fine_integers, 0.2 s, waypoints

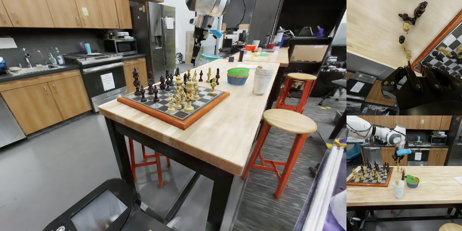R 741 -263 130, 20 14 -97, -63 78 -2, 30. Camera 156 423 273, 65 -58 -49, -68 -74 -2
74057,-26341,13037,-9661,27366,903,3010

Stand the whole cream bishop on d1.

75246,-26807,10941,-9390,27415,1209,3036
